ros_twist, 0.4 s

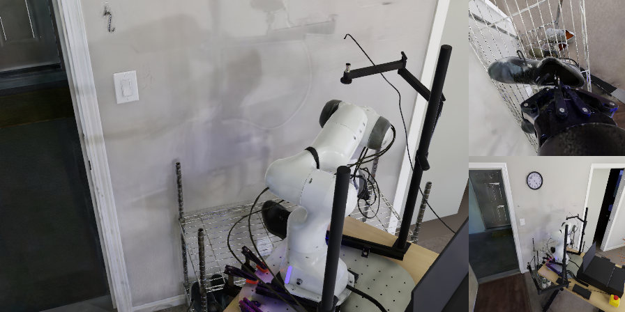R 135 -562 -229, 4 -7 -100, -56 82 -8, 6. Camera -508 1083 1397, 45 -65 -61, -82 -57 0

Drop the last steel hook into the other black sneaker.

twist: {linear: {x: -0.001, y: 0.001, z: -0.001}, angular: {x: 0.00, y: 0.00, z: 0.00}}
gripper: {position: 0.000}
